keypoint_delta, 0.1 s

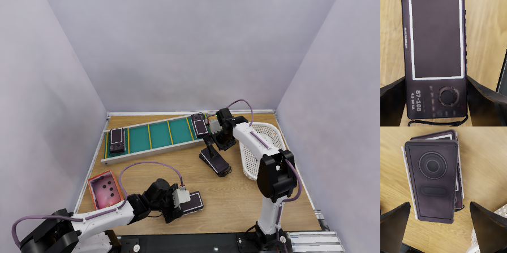R 135 778 456, -29 94 18, 82 14 56, 86. L -59 847 212, 71 69 17, 25 -2 -97, 76. Camera 887, 0 78 62, 100 1 0

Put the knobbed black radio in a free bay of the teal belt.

R500500500496500497504501502 L506408504500495516509493487
